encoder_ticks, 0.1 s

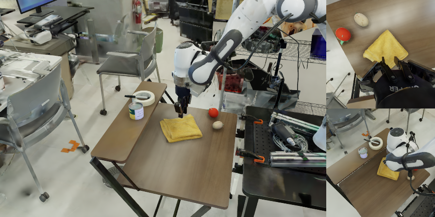R joints -12 41 8 -104 -10 144 14, 638 -46 103, -2 0 -100, 20 98 0, 40. Camera 393 1059 882, 25 -80 -55, -95 -30 0
1907,2515,2142,865,1932,3681,2210,40

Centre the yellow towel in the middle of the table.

1916,2611,2127,923,1919,3733,2217,40
